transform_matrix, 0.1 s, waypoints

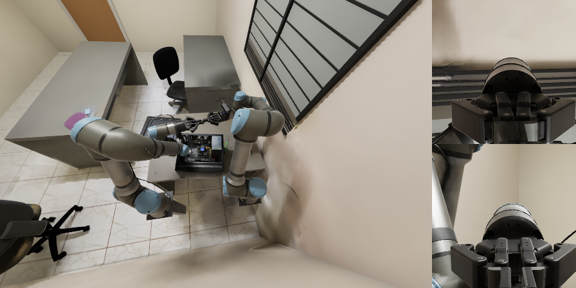R 467 -38 391, -31 94 14, 95 31 0, 1. L 456 -5 390, 31 -94 -14, 95 31 0, 12. Camera -110 5 1075, 48 -12 -87, -13 -99 6
right matrix: 0.043 0.951 -0.306 0.467 -0.136 0.309 0.941 -0.038 0.990 0.001 0.142 0.391; gripper: 0.001
left matrix: -0.042 0.951 0.307 0.456 0.133 0.310 -0.941 -0.005 -0.990 0.001 -0.140 0.390; gripper: 0.012

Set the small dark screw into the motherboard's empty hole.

right matrix: 0.043 0.951 -0.306 0.466 -0.137 0.309 0.941 -0.038 0.990 0.001 0.144 0.390; gripper: 0.000
left matrix: -0.039 0.952 0.304 0.458 0.139 0.306 -0.942 -0.007 -0.990 0.005 -0.144 0.390
